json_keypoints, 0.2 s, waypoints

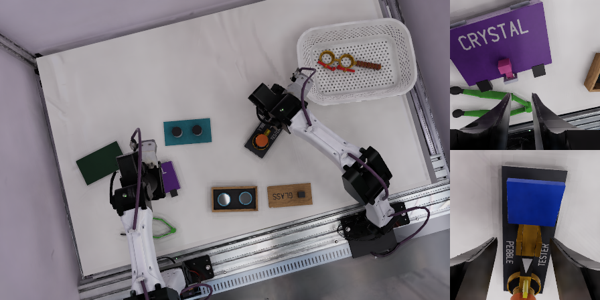R 386 -104 53, 27 -26 -92, -72 -69 -2, 54. L 269 291 116, 21 -15 -97, -17 -98 11, 22. Camera 219 108 1322, 8 -2 -100, -26 -97 0
{"right": {"points": [353.5, -72.7, 163.6, 413.1, -78.9, 53.2, 359.7, -129.7, 51.9]}, "left": {"points": [242.8, 309.0, 231.7, 265.0, 270.9, 118.1, 272.1, 311.9, 113.5]}}

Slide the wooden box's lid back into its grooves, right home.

{"right": {"points": [339.9, -80.9, 205.6, 406.3, -80.9, 98.9, 352.2, -131.4, 91.2]}, "left": {"points": [234.2, 305.6, 238.8, 253.1, 244.6, 133.6, 276.3, 294.1, 123.7]}}
